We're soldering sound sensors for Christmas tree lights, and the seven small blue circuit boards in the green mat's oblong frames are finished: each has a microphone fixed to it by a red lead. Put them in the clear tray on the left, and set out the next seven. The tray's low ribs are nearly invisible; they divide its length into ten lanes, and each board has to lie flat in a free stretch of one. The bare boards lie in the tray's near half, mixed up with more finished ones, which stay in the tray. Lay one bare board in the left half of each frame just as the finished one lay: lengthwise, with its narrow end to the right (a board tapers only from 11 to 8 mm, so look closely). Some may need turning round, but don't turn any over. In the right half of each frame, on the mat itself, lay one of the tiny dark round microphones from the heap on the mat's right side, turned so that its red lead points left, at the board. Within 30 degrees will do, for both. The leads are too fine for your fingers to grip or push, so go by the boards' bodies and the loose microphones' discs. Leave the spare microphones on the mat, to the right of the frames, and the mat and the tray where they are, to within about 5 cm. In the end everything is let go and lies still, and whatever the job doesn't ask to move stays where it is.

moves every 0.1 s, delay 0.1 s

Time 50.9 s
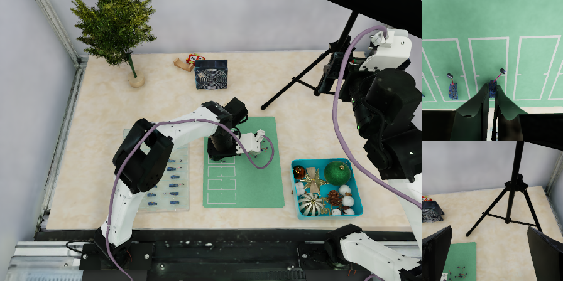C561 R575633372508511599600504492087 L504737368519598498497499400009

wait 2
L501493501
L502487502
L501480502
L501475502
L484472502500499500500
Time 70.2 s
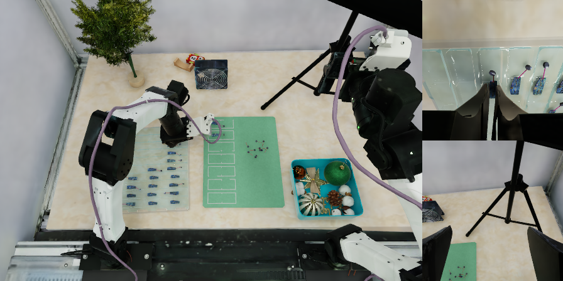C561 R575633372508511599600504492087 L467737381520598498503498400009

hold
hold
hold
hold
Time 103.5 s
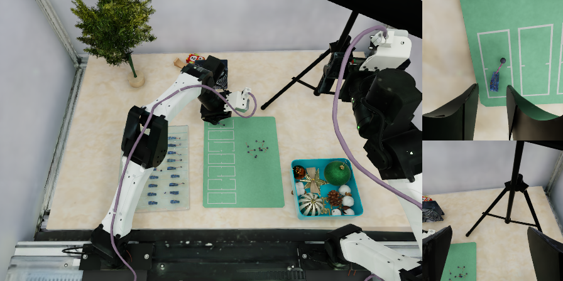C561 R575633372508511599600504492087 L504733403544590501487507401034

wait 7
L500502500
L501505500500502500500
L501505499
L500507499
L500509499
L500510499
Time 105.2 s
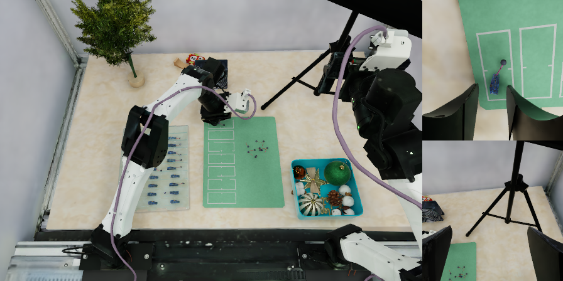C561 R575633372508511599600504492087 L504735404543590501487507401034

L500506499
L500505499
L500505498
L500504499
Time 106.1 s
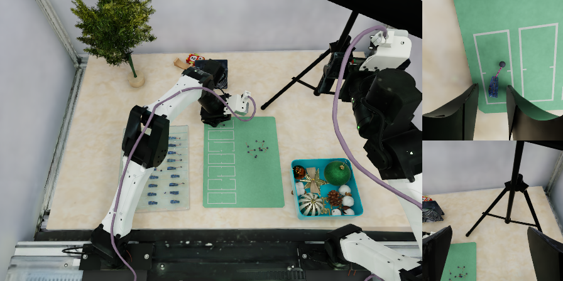C561 R575633372508511599600504492087 L504737403543590500486507401034

L501499500500500499473
L501499500500500499481
hold
hold
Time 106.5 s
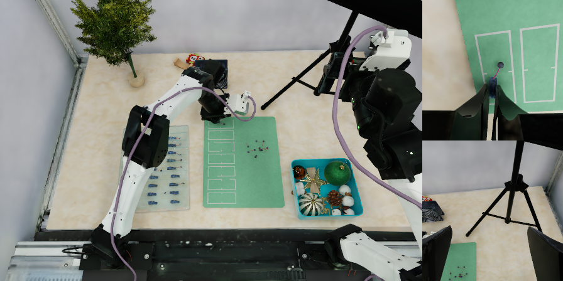C561 R575633372508511599600504492087 L504737404543590501486508401009

hold
L501493499
L502486500
L502479500
L501473501
L493470498499498500500
L485472493497496501500
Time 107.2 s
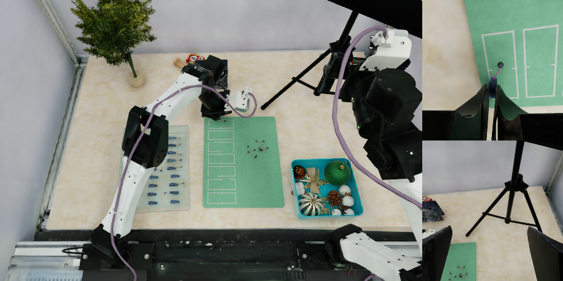C561 R575633372508511599600504492087 L505732405544590502486509401009

L470478488495494502500
L458477488496493502500
L450474489497493501500
L449468493500493500500
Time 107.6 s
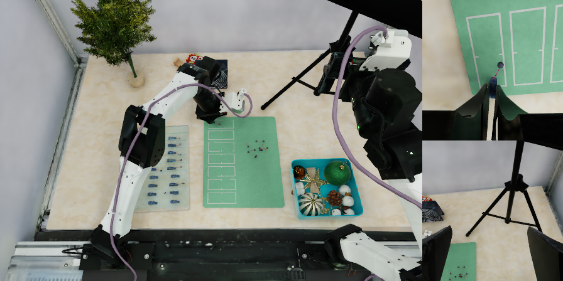C561 R575633372508511599600504492087 L498734401541591497489502401009

L452467495502494499500
L456471494502496499500
L458477494502496499500
L461480495503497499500
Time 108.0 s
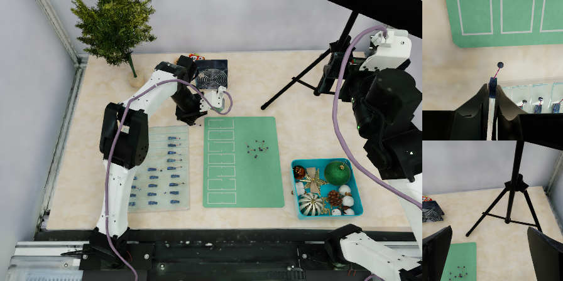C561 R575633372508511599600504492087 L482731398539592497497498400009

L464482495503497499500
L471481498504498498500
L482479502505499498500
L487481502505498498500
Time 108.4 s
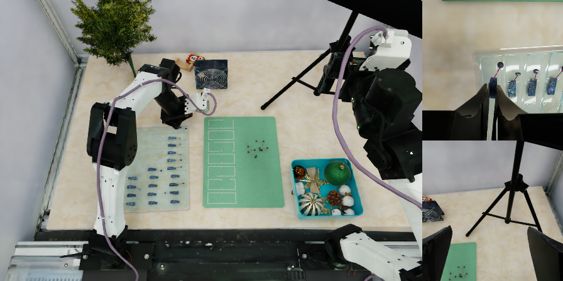C561 R575633372508511599600504492087 L471731396538592496501495400009

L489483501504498499500
L488484499503497499500
L489483501503497499500
L492484503504497499500
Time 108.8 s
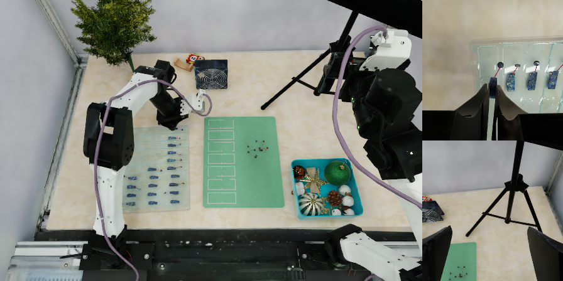C561 R575633372508511599600504492087 L468732395538592496502494400009

L496486503504498499500
L498488503504499499500
L498489503504499499500
L498489503504499499500
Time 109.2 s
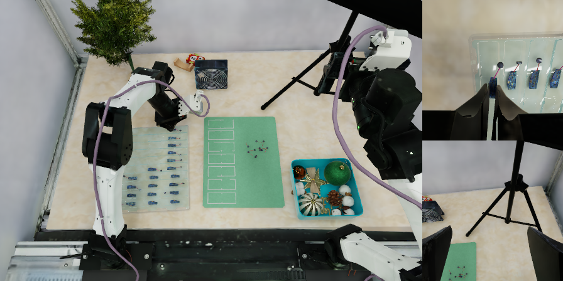C561 R575633372508511599600504492087 L466734395538592496503494400009

L498488502504499499500
L498486502504499499500
L498485503504499499500
L498483503504499499500
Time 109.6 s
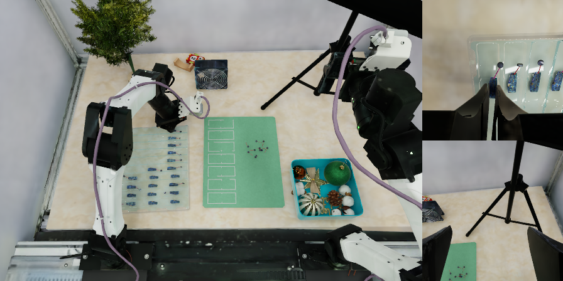C561 R575633372508511599600504492087 L466735395538592496503495400009

L498482503504499499500
L498482503504499499500
L498483502503499499500
L498487502
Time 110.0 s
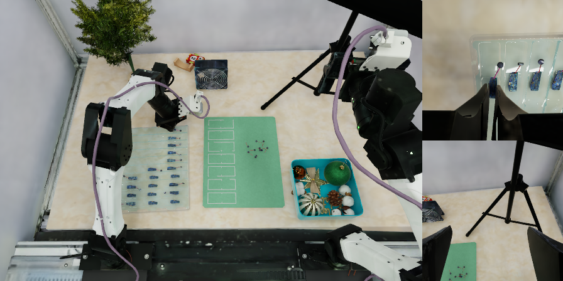C561 R575633372508511599600504492087 L466733395539592498503497400009

L499494500
hold
L500502498
L500502498
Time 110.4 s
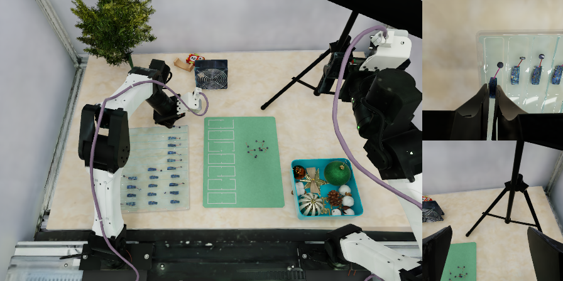C561 R575633372508511599600504492087 L466731396539592501504499400009

L500502498
hold
hold
hold
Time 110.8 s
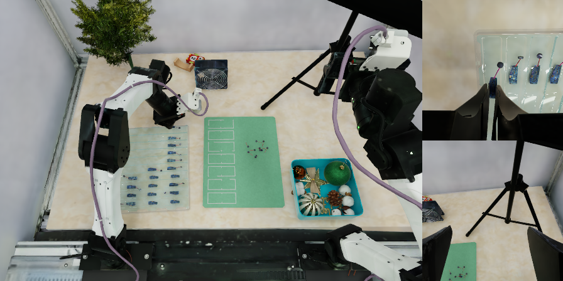C561 R575633372508511599600504492087 L466731396539592500504498400009

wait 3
L501504501
L501507502
L501510502
L501511502
L501513502
L501514502
L501514501
L501514500
L500514499
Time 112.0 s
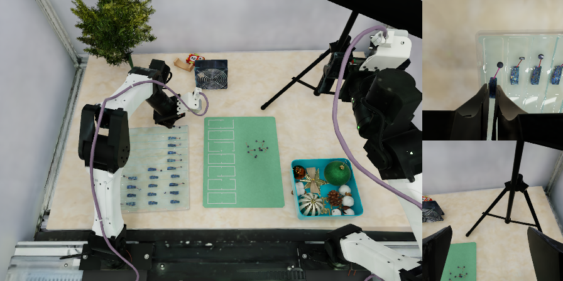C561 R575633372508511599600504492087 L466730396540592501504499400009

L500515499
L500515498
L500513498
L500509499
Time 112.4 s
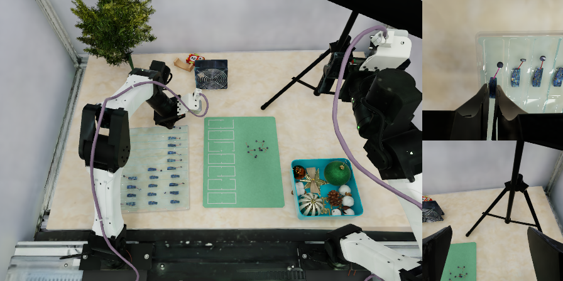C561 R575633372508511599600504492087 L466733396540592500504499400009

L501503501
L501500501
hold
hold
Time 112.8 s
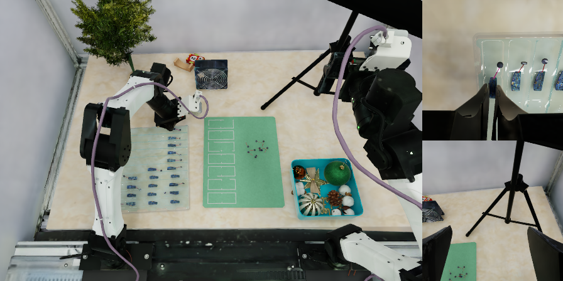C561 R575633372508511599600504492087 L466734396539592500504498400009

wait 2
L500501499
L500504498
L500505498
L500506499
L500505501
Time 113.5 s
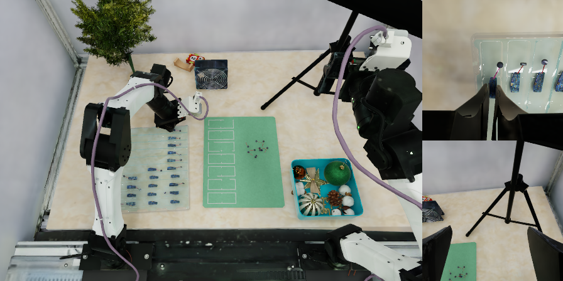C561 R575633372508511599600504492087 L466735395539592499504498400009

L500505501
L500505500
L500505500
L501503500
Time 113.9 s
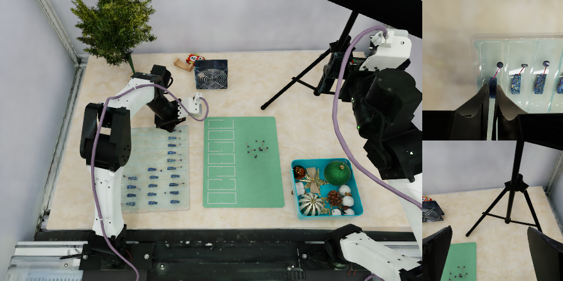C561 R575633372508511599600504492087 L466736396539592500504498400009

L501503500
L500502500
L500502500
L500502499
hold
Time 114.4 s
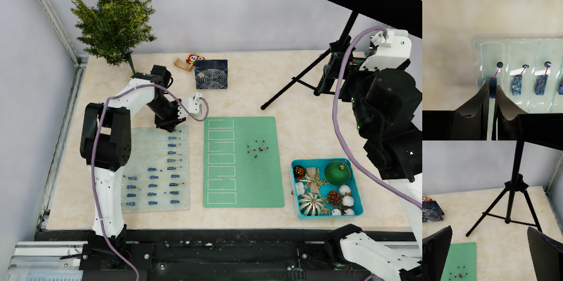C561 R575633372508511599600504492087 L466737396539592500504498400009

hold
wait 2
L499500500500500500504
hold
hold
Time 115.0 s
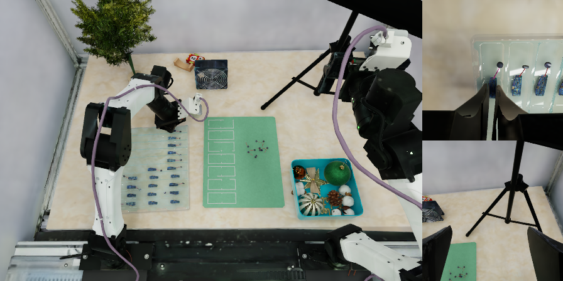C561 R575633372508511599600504492087 L466737396539592500504498400011

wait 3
L501494501
L501488502501500500500
L501478502
L500468502
L500469503492478499500
L500474502483457499500
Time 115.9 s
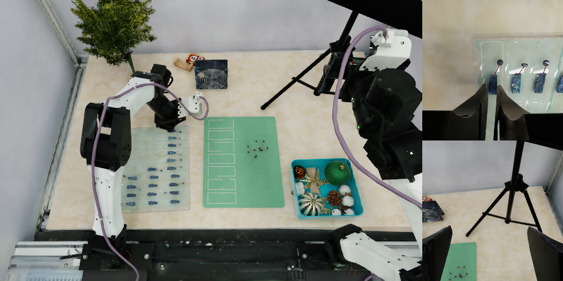C561 R575633372508511599600504492087 L466736396539592499504498400012

L500482500474438498500
L499491497467428498500
L497492480473437501500
L498486466482449504500
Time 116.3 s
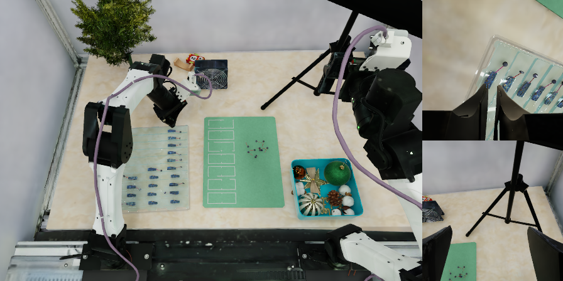C561 R575633372508511599600504492087 L467730397540592502552479417012

L500482467490467505500
L501473470499476507527
L505468477507481507527
L504474468507482508520
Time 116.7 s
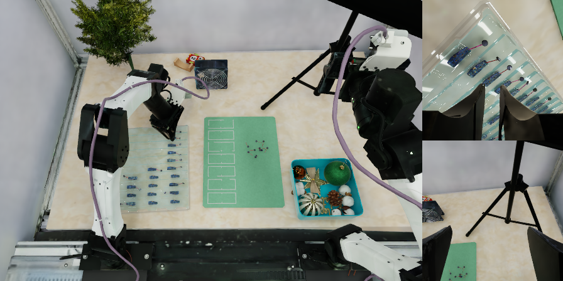C561 R575633372508511599600504492087 L466731384535594497578469445029

L502478476507486507500
L502481480508485507500
L501485479508484508500
L500487468506482509500
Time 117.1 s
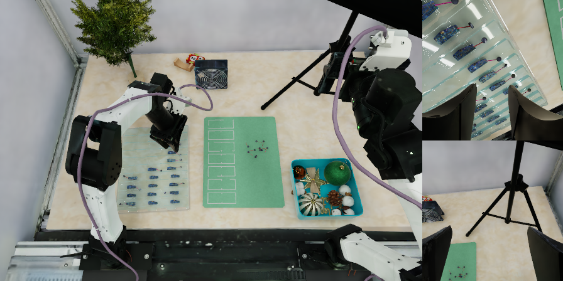C561 R575633372508511599600504492087 L468728372529596501586475456039

L501485477507486507500
L501485479508485507500
L500488478508484508500
L499492468506483509500
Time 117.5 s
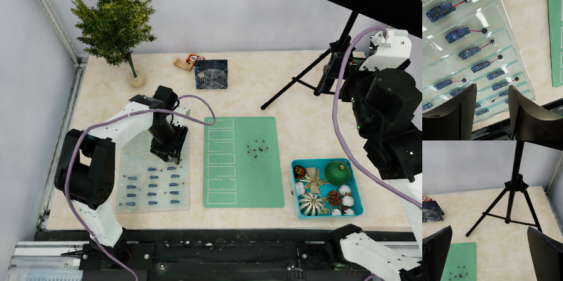C561 R575633372508511599600504492087 L469727360522597504592481467039

L500491476506486507500
L500491478507485507500
L499493476507483508500
L499496467506482509500
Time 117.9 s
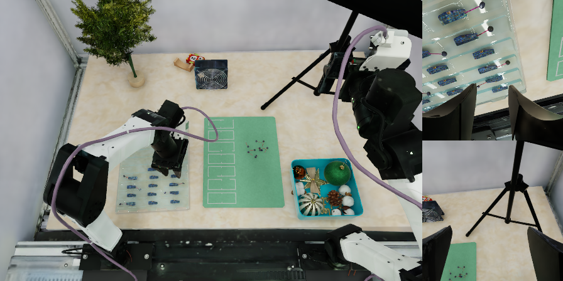C561 R575633372508511599600504492087 L470727349515599505597487478039

L499494475506485507500
L498497480506483507500
L495500484505482508500
L494504481504482509500
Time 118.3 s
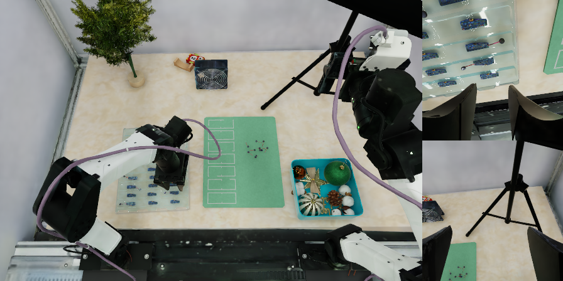C561 R575633372508511599600504492087 L471727339509599507599492490039

L496502485505485508500
L495502494506489506500
L494503501506492505500
L493504505506495504500
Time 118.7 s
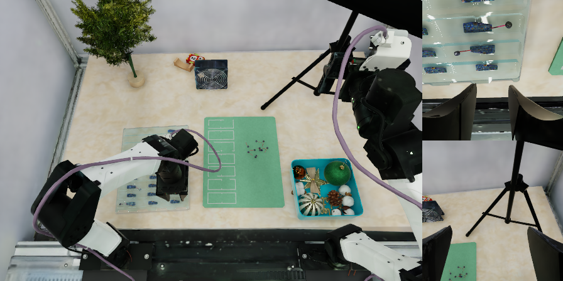C561 R575633372508511599600504492087 L472730332502600507600498501039

L495504508506497503500
L497505509507498502500
L497506509506499502500
L497508509506499502500
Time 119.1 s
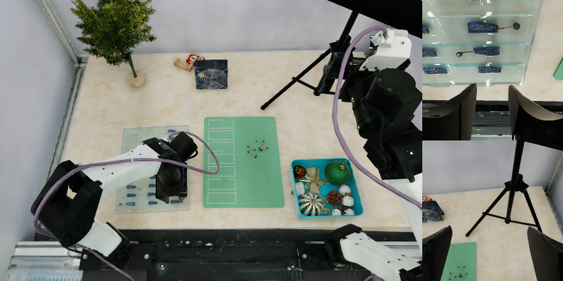C561 R575633372508511599600504492087 L471732332501600507600499504039

L497505509506499503500
L497503509505499503500
L496501508505499503500
L496500508505500503500
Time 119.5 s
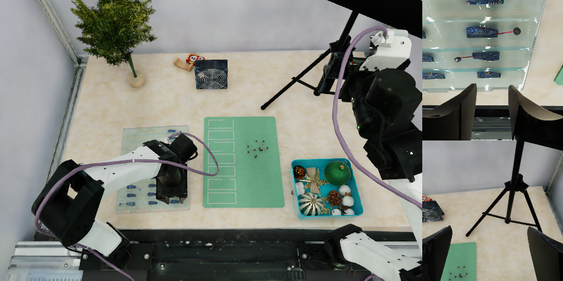C561 R575633372508511599600504492087 L471734332502600508600498504039

L496500507505500503500
L496500507505500503500
L496499506504500503500
L497499504503500502500
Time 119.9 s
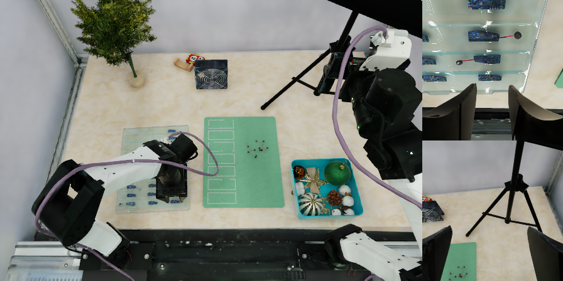C561 R575633372508511599600504492087 L471734333500599510600499504039

L499499502
L500499501
hold
hold
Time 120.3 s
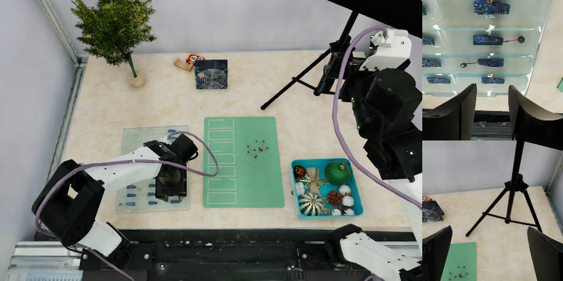C561 R575633372508511599600504492087 L470734334498599512600501504039

hold
L501502498
L500504497
L500505496
L501506498
L502506500
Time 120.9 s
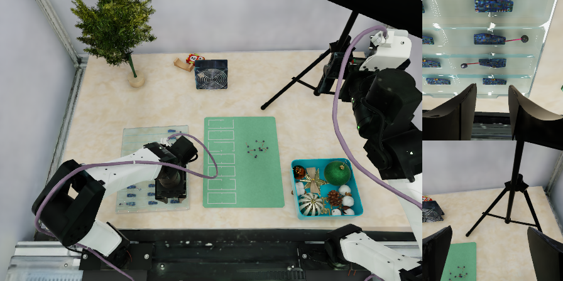C561 R575633372508511599600504492087 L470736333498599512600501504039

L502506501
L502506501
L501505500
L501504500
